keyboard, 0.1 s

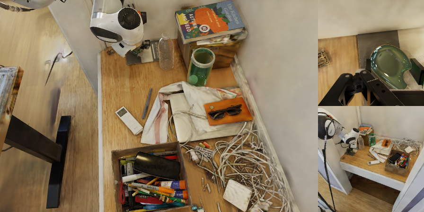R -115 743 687, -6 89 46, 100 4 6, 62. Camera 769, 0 89 46, 100 0 0

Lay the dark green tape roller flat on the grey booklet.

> x40
